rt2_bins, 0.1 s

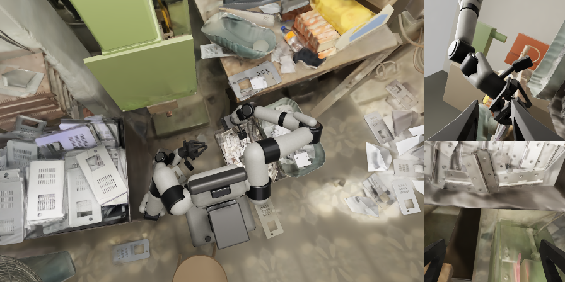R 350 -196 -7, 22 -3 -98, -14 99 -6, 88. L 241 -5 70, -2 -95 32, -37 -29 -88, 30. Camera -88 42 1302, 27 -7 -96, -26 -97 0

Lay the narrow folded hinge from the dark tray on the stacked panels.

0 124 131 125 129 130 129 0 128 128 128 128 128 128 169
